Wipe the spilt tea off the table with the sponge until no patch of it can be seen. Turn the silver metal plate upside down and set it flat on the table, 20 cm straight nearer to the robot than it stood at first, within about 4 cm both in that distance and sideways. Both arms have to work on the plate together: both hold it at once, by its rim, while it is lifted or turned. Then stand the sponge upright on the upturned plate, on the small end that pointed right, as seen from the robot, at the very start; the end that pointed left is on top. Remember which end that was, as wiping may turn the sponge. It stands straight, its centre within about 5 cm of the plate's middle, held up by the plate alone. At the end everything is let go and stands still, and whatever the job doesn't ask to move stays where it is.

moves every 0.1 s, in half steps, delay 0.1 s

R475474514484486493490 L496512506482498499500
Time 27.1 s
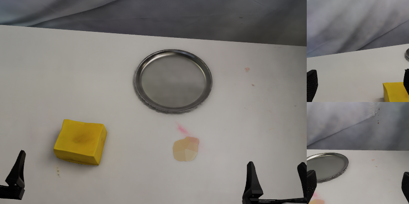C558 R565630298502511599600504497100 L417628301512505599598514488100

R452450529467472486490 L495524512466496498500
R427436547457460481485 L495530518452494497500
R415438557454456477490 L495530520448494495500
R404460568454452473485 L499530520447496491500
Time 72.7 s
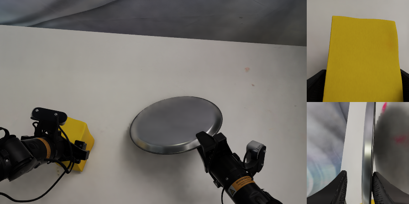C558 R529655318459539582516592464035 L444661320515586548597497475070

R507566478483496489520 L498508500500502504481
R505564482485496491514 L498508500498504504487
R503562484486496493521 L500508498498504504492
R501558486488498493514 L500506498498502502495
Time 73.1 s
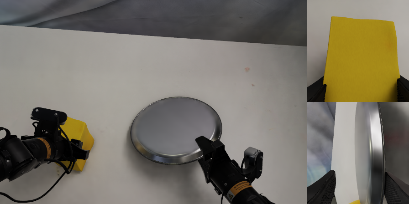C558 R530663316460545580519589459062 L444661320514586549597498475055

R499556490488498493520 L500504498498502502495
R500554492485498491514 L500502498500500502495
R498552494485498491518 L500502498500500502505
R496548496485498491511
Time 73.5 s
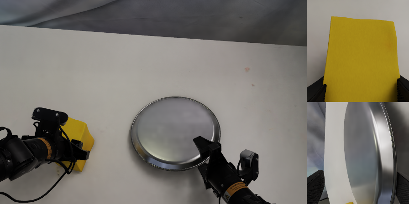C558 R530670316461550577521587455086 L444662320514586549597499474055

R494544502479498489509
R492542504471498486500
R494544502461498478500
R498544496452496475500
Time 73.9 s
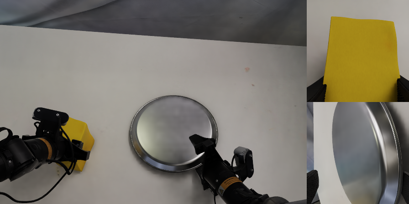C558 R529675318464559572525580446095 L444662320514586549597499475055

R501540492448496473500
R501536488448496473500
R510528471463496478500
R519518457477496487500
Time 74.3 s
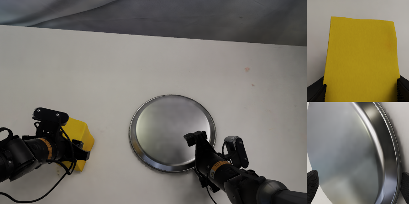C558 R529679318471578556534563430095 L444662320514586549597499475055

R526492442488498493500
R532474430490498495500
R533462424490496493500
R531458426488496493500
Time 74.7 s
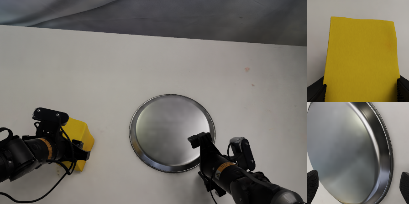C558 R532672313470577557532564430095 L444662320514586549597499475055

R528460432488496493500
R525482448487500491500
R521486459491500491500
R518484465494498492500
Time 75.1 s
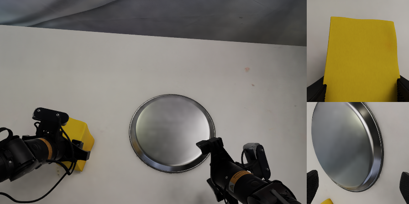C558 R534664307470577556532563429095 L444662320514586549597499475055

R518480467494498492500
R516486467492496493500
R514492469492498493500
R512498471492498493500
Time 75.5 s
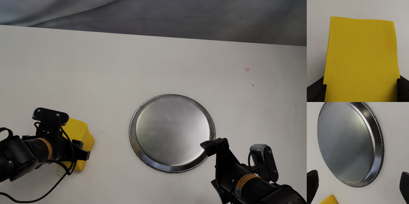C558 R536659304470577557532564430095 L444662320514586549597499475055

R512498475492498493500
R512498475492498493500
R512500475492496493500
R512502475492496493500
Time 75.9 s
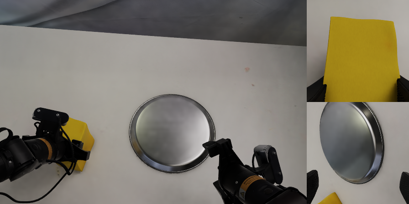C558 R536656303470576557532565431095 L444662320514586549597499475055

R511506479492496493500
R509510481492498493500
R509514483492498493500
R509514483492498493500
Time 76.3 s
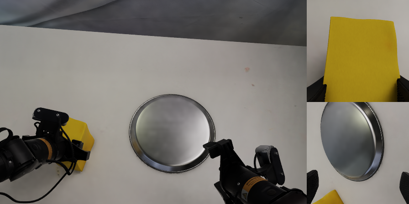C558 R536655302469576557532564430095 L444662320514586549597499475055

R511514485492498493500
R511516483492498493500
R507512486494498494500
R505508492
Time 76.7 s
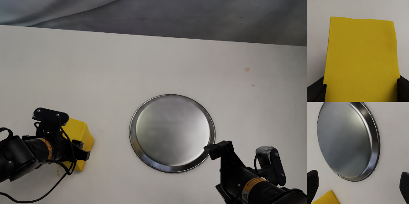C558 R537656301471578555534562429095 L444662320514586549597499475055

R504506496
R502504498
R500504498
hold
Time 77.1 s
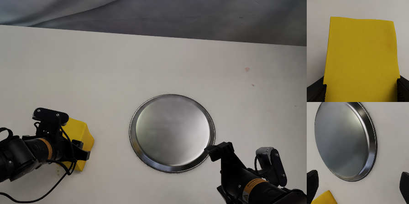C558 R537656300471579554535561429095 L444662320514586549597499475055

hold
hold
hold
hold
hold
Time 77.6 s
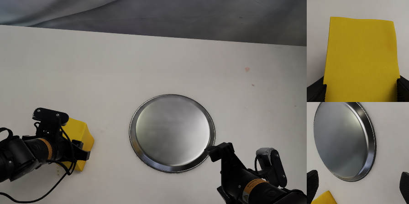C558 R537656300471579554534561429095 L444662320514586549597499475055

hold
hold
L514466505
L531432510
L553410517500502498500
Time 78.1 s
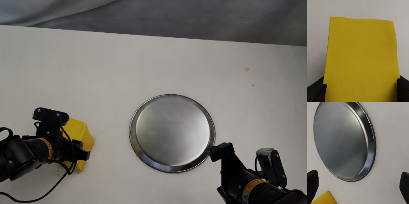C558 R537656300471579554534561429095 L444660319511588546597501476055

L572398526504506494500
L590420530507514492500
L596446530508520494500
L598468530506524496500
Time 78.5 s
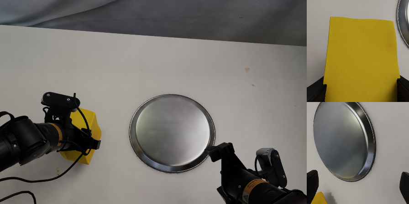C558 R537656300471579554534561429095 L455650322513588546596501472055

L600476532506524494500
L602476534506524494500
L604478534506524494500
L580476525505518492500
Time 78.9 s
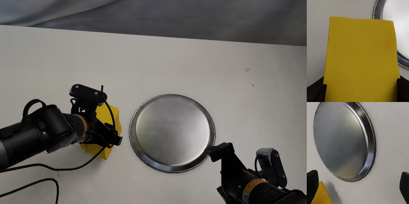C558 R537656300471579554534561429095 L469650326517589543592501461055

L580476523505520492500
L586476527505520492500
L602476530505524492500
L580476523505518492500
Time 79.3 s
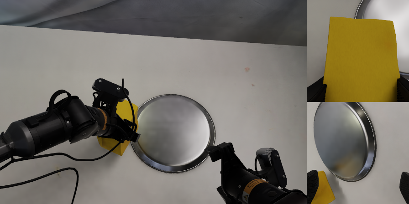C558 R537656300471579554534561429095 L480650330522589541588500452055

L580476523506520494500
L586476525506520494500
L600476530508524494500
L579474521507518492500
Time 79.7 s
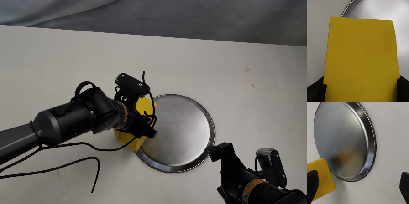C558 R537656300471579554534561429095 L491651333525589538583500444055

L577474521505518492500
L575472521505518492500
L580472523505518492500
L573472517505516492500
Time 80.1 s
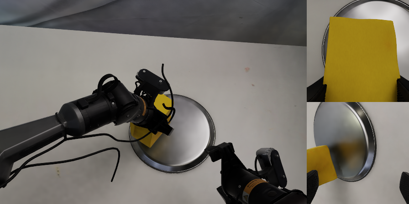C558 R537656300471579554534561429095 L501651336528589536578500437055

L559472514505514492500
L551472513505510492500
L545474511505506492500
L543474511505504492500
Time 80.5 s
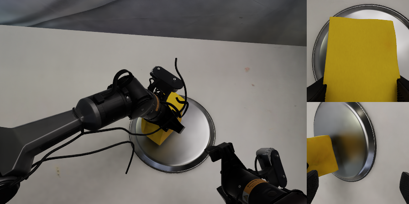C558 R537656300471579554534561429095 L507652337530589534575500434055

L539474510505504492500
L537472510507502492500
L537472510507502490500
L537470512507502490500
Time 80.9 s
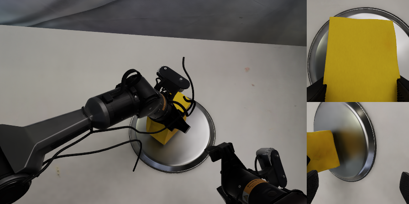C558 R537656300471579554534561429095 L510653338530589533574500433055

L533470512505502492500
L527468510505502492500
L520468507505502492500
L518468507507502492500
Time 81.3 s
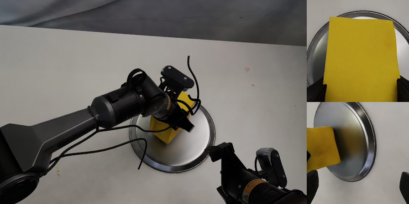C558 R537656300471579554534561429095 L512653338530590533574500433055

L518468507507502490500
L518468507507502490500
L518472505507502492500
L514474505505502492500
L510478505506502494500
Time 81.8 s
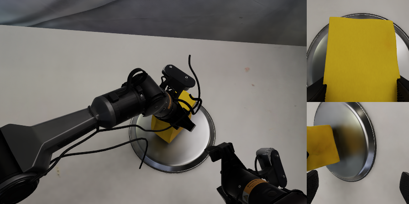C558 R537656300471579554534561429095 L513652339532588534574500433055

L504486504
L502492502
hold
hold
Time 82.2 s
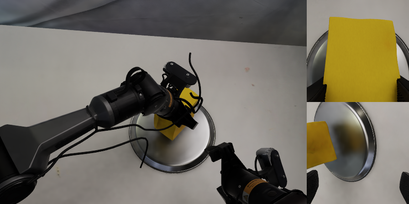C558 R537656300471579554534561429095 L514649339534587536574499432055

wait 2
L498520498
L498540498
L496542498
L496538496
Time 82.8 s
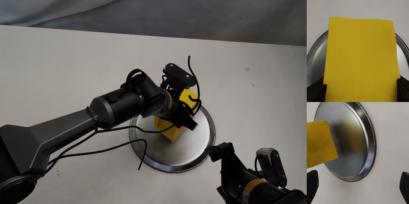C558 R537656300471579554534561429095 L514652339535586536573499432055

L496528498498498502518
L496522498498498502518
L496520498496498502511
L496520498
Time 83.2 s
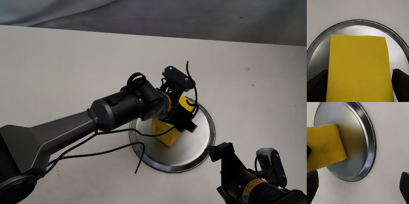C558 R537656300471579554534561429095 L515653339536586537574498432072

L494520498
L494520498
L494518498498500504518
L494514498498500504518
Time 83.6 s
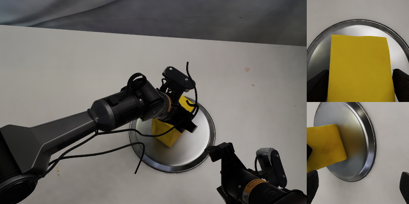C558 R537656300471579554534561429095 L514654339535586536574498432080

L496510498498500502510
L498504500
hold
hold
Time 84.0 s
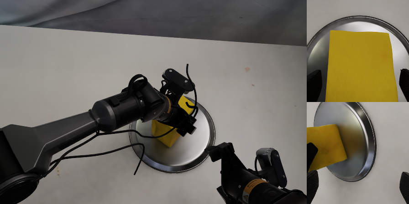C558 R537656300471579554534561429095 L514655339534587535574499432089

L491464491504500498500
L483428481508500496500
L468402468511500491506
L457388459513500487506
L447410451513500489500
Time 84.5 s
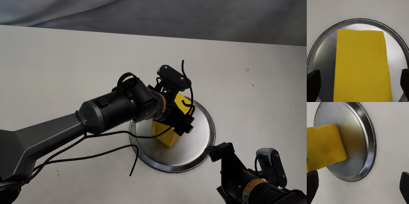C558 R537656300471579554534561429095 L510644335537584539574499432095

L441430450513500489500
L445446453513500489500
L460458466509500491500
L468462472509500491500
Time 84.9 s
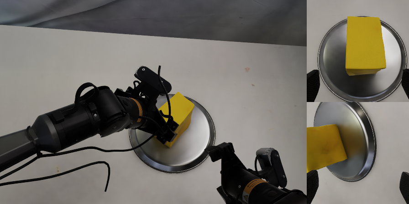C558 R537656300471579554534561429095 L500636327540581543574499433095

L472466476509500491500
L474468476509500491500
L479468479507500492500
L483472483506500494500
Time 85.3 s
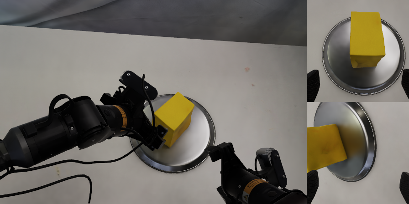C558 R537656300471579554534561429095 L495632323542578546574499433095

L487474487506502494500
L489478489506502494500
L489478489506502496500
L489478489506500496500
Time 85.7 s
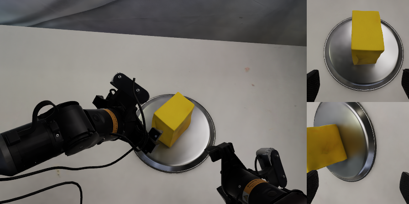C558 R537656300471579554534561429095 L493631321544577546574499433095

L489478489506500496500
L492482493506500496500
L496486496
L502488498
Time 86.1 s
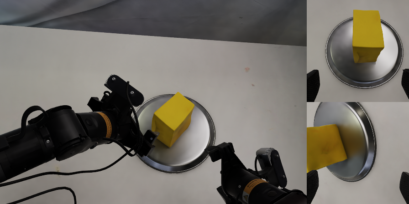C558 R537656300471579554534561429095 L491630319544576548574499433095

L502486500
L502486500
L502486500
L502488500
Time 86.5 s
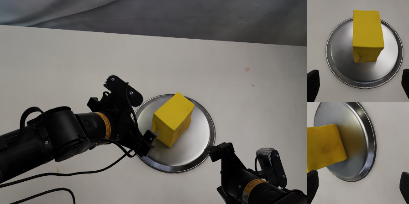C558 R537656300471579554534561429095 L491629319545575548574499433095

L502492500
hold
hold
hold
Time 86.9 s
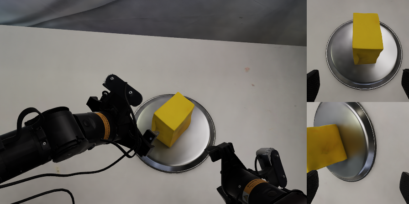C558 R537656300471579554534561429095 L491628319545575549574499433095

hold
hold
hold
hold
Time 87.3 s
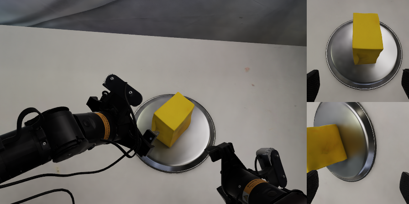C558 R537656300471579554534561429095 L491628319545575549574499433095

hold
hold
hold
hold
